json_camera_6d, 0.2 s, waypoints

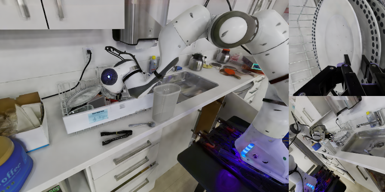R -150 -37 898, -2 12 99, -3 99 -12, 20. Camera 564, 7 -85 -52
{"arm": {"position": [-0.150, -0.037, 0.898], "rotation": [0.999, 0.037, 0.013, -0.035, 0.992, -0.118], "gripper": 0.020}}

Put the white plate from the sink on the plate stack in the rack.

{"arm": {"position": [-0.149, -0.030, 0.884], "rotation": [0.999, 0.032, 0.010, -0.030, 0.988, -0.154], "gripper": 0.020}}
